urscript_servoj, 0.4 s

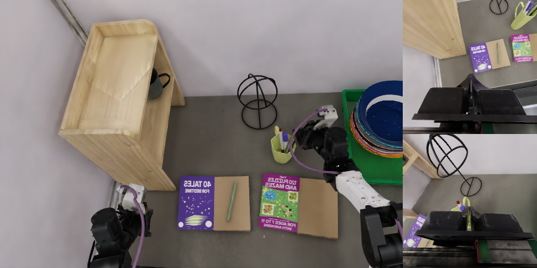R joints 12 113 71 26 -17 19, 536 -128 150, 83 48 -28, 35 -85 -41, 4. L joints 13 42 63 -58 19 14, 207 310 278, 80 -13 -58, -16 -99 0, 0. Camera 2 -14 1154, 45 19 -87, 9 -98 -17
servoj([0.2082, 1.9670, 1.2350, 0.4509, -0.2930, 0.3394]) # right
rq_move(242) # right
servoj([0.2331, 0.7266, 1.0931, -1.0154, 0.3331, 0.2489]) # left
rq_move(255) # left

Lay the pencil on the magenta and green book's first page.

servoj([0.1502, 1.9410, 1.4818, 0.1790, -0.3493, 0.3171]) # right
rq_move(255) # right
